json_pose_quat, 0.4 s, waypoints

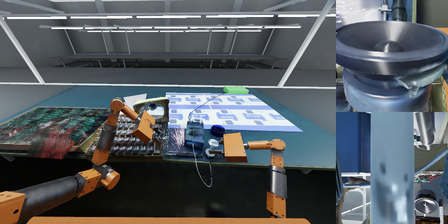R 464 -254 84, 31 83 -47, -94 35 0, 55. L 477 50 150, -1 -63 -78, -100 1 1, 59. Base. Camera 54 0 612, 83 0 -56, 0 -100 0
{"right": {"position": [0.464, -0.254, 0.084], "rotation": [0.422, -0.491, 0.703, 0.294], "gripper": 0.055}, "left": {"position": [0.477, 0.050, 0.150], "rotation": [0.242, 0.665, -0.668, 0.232], "gripper": 0.059}, "base": [0.000, 0.000, 0.000]}

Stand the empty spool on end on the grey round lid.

{"right": {"rotation": [0.422, -0.491, 0.703, 0.293], "gripper": 0.014}, "left": {"position": [0.476, 0.049, 0.150], "rotation": [0.269, 0.653, -0.654, 0.269], "gripper": 0.018}}
